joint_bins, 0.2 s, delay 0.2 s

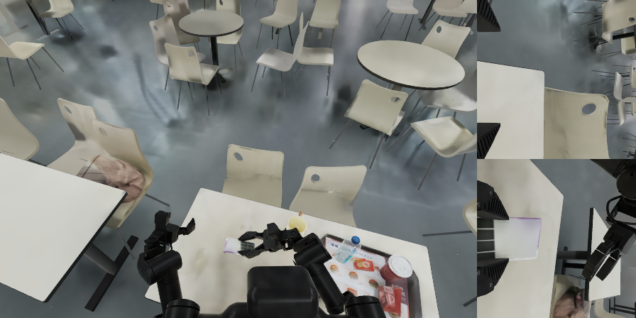R joints -4 -17 23 -124 8 42 70, 353 77 115, 3 88 -47, 100 -5 -3, 51. L joints -1 10 23 -134 -27 66 -61, 489 346 146, 81 -21 -55, -26 -96 -3, 108. Camera -55 78 1170, 66 0 -75, -1 -100 -1

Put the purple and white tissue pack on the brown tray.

165 127 87 116 125 92 144 118 128 128 128 128 128 128 128 255
